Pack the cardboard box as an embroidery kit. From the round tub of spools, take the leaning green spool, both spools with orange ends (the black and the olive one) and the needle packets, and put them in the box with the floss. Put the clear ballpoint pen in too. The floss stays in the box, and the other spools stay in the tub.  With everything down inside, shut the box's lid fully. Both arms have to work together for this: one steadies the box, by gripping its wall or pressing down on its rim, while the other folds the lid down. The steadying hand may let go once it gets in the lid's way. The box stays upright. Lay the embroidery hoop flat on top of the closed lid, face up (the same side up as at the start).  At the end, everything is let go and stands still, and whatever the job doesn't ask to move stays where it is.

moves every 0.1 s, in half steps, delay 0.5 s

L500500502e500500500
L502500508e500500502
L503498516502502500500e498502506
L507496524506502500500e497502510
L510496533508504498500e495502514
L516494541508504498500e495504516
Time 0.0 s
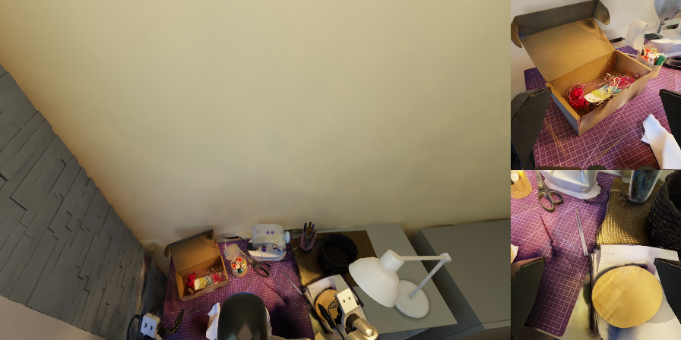C546 R556734320462557573590507542082e559733260 L421737315531524592595498468082e439749255

L520494547508506498500e493504520
L523492555510506499500e491502522
L529490560510506497500e491502524
L535488564512506497500e491502528
L541486566512508497500e490502532
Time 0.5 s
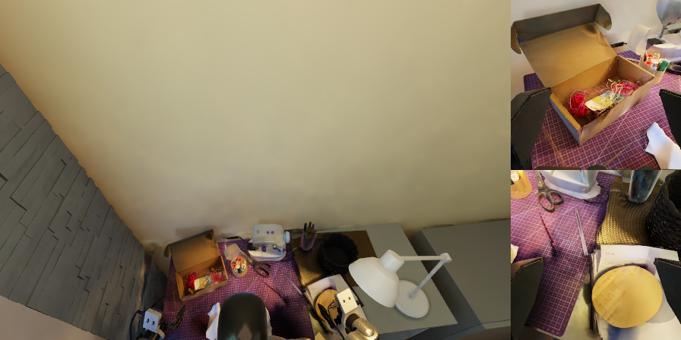C546 R556734320462557573590507542082e559733260 L422737320531522592595498468082e439749257

L547484568512508497500e490502534
L555482569510508497500e490500536
L561484569510508495500e490500536
L567484567508506494500e492498538
L571484564508506494500e492498538
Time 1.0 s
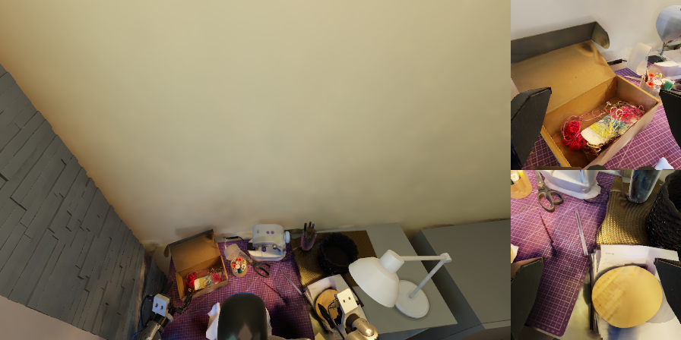C546 R556734320462557573590507542082e559733260 L427735333534514593594498466082e437750262

L579484558506506494500e494496540
L581486554504506496500e494496540
L584490548502506496500e494494540
L584494540e494492540
L586500534498504500500e496492538
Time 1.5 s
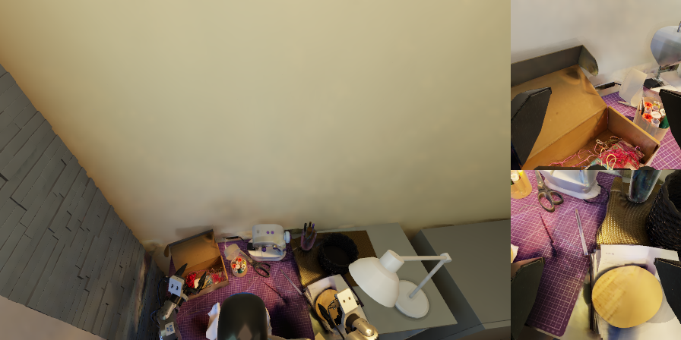C546 R556734320462557573590507542082e559733260 L438733348537507593593497463082e436750270

L585502528e496490540
L581508520496500504500e496490538
L577514514494498506500e498488536
L572516508494498508500e498488536
L566522501494498510500e498486534
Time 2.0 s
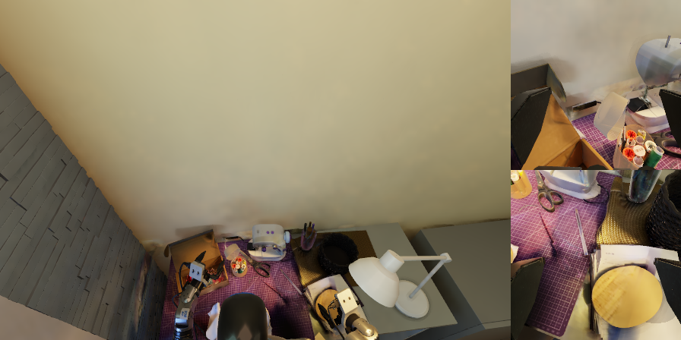C546 R556734320462557573590507542082e559733260 L455732359539506592592495461082e434749279

L556526497493496514500e496486532
L548528492493494516500e498484532
L541530490493494518500e498484530
L533532488493492518500e499484528
L523532485495490520500e499484526
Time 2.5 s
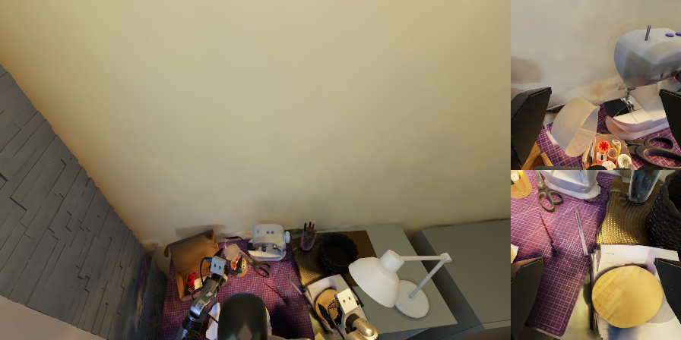C546 R556734320462557573590507542082e559733260 L471736363537513592593498463082e434747287

L515530485497490520500e499484524
L507528484497490522500e499486522
L501524486499490522500e499486520
L495520488499490520500e499486518
L491518490501490520500e497486518
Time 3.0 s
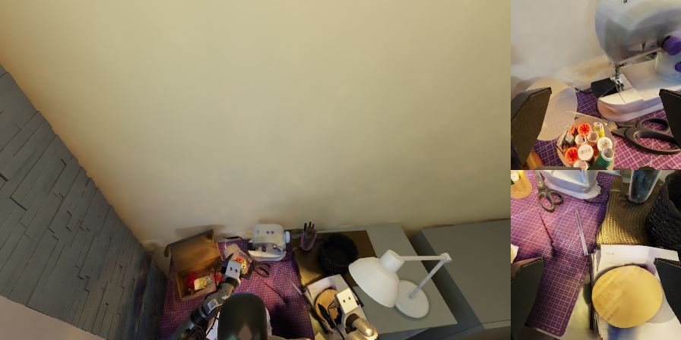C546 R556734320462557573590507542082e559733260 L480744361530524592594509467082e433744293

L488512491503490518500e499486516
L488508491503492516500e499488514
L488504493503492514500e499490512
L490498497505494510500e499492510
L494494502506496506500e500492508
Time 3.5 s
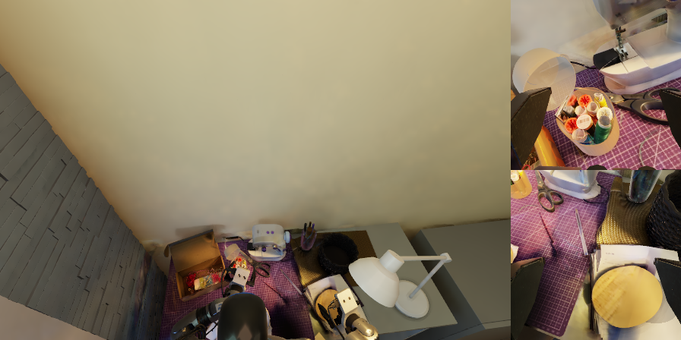C546 R556734320462557573590507542082e559733260 L481752357518532593593524474082e433741297

L494492504506496504500e500494508
L498488506e502496506
L500486508
L499484510
L502484508
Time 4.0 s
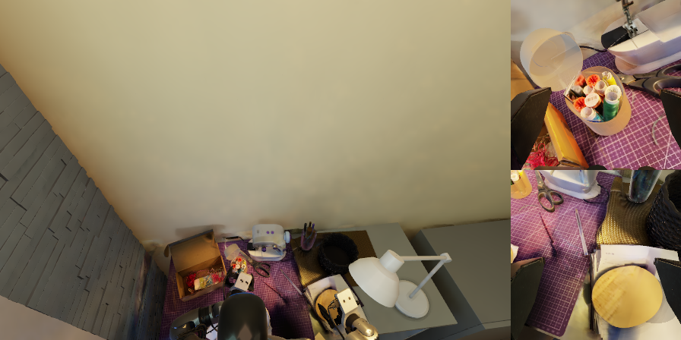C546 R556734320462557573590507542082e559733260 L479756354509534593591536478082e433739299

L502482508
L502486508
L502490504
L502494502
L500496502
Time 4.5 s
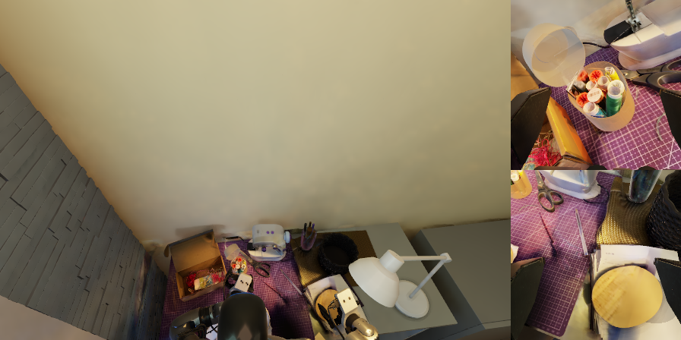C546 R556734320462557573590507542082e559733260 L478757353507534594590538479082e432739299

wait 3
L502504502500500500460
L502510504500500500460
L500514506500500500460
L500518506500498500473
L500520504498498500486
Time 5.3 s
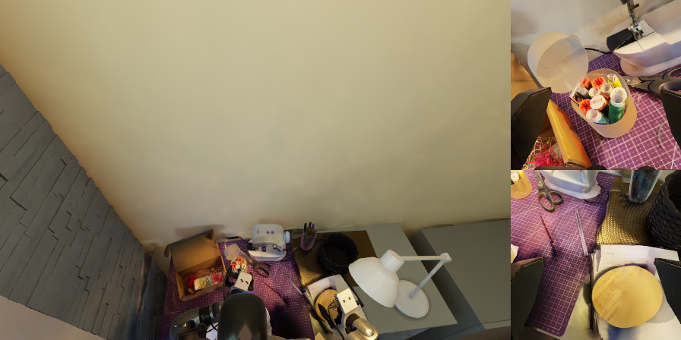C546 R556734320462557573590507542082e559733260 L478755354507532594591538480082e433738299

L500522504
L498522504
L500522504
L500526506
L502528506
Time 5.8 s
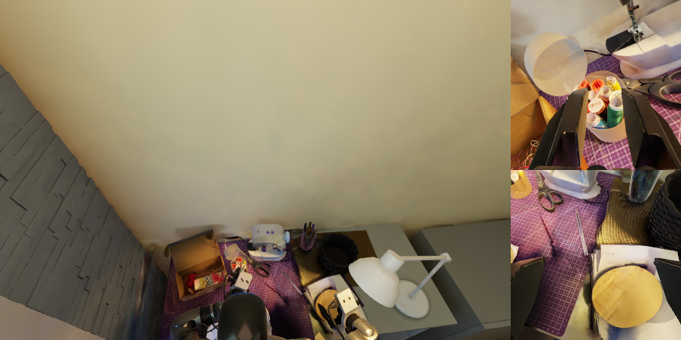C546 R556734320462557573590507542082e559733260 L478756356507531595591537481023e433739299

L500530506
L500528506
L500524504
L498522504
L498520504
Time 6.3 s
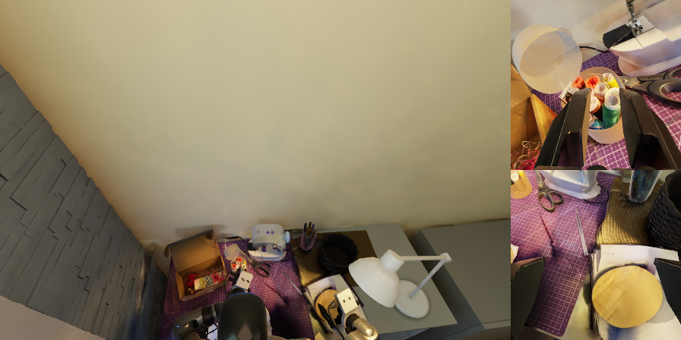C546 R556734320462557573590507542082e559733260 L479760357507531595591537481021e434740299

L498520504
L498518504
L496518504
L496516504
L496516502
